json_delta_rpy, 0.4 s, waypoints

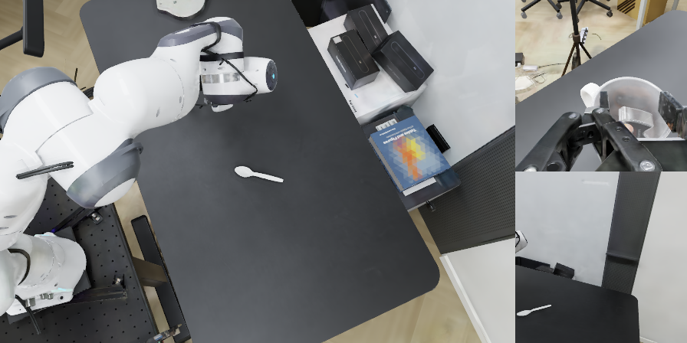R 460 347 145, -61 61 -51, 71 71 1, 52. Camera 419 -283 1103, 14 27 -95, 90 -43 1

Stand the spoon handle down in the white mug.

{"arm": {"position": {"x": 24.4, "y": -84.3, "z": 24.9}, "rotation": {"roll": -14.1, "pitch": -15.5, "yaw": 3.0}, "grip": 0.58}}
